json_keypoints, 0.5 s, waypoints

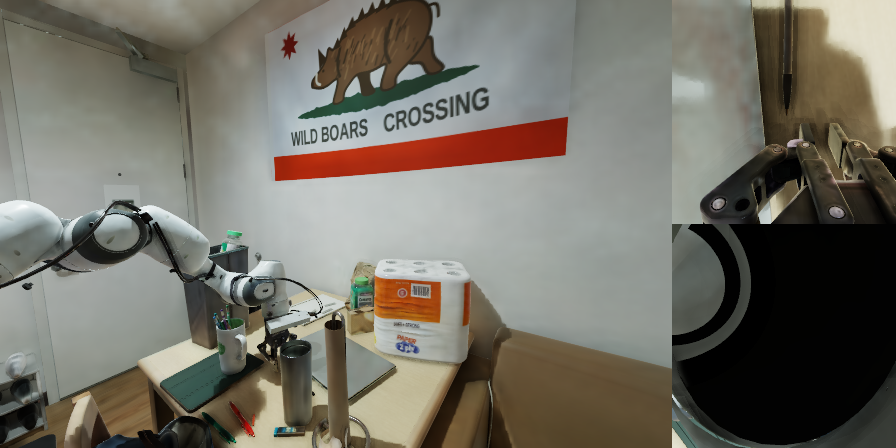R 709 72 14, -5 -14 -99, -98 21 2, 22. Camera 224 -624 575, 74 66 -11, 67 -75 -2
{"arm": {"points": [715.4, 89.5, 132.7, 729.5, 67.8, 13.7, 688.7, 76.8, 14.5]}}

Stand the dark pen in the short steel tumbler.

{"arm": {"points": [737.9, 87.7, 138.0, 754.5, 66.9, 19.1, 713.3, 76.0, 19.2]}}
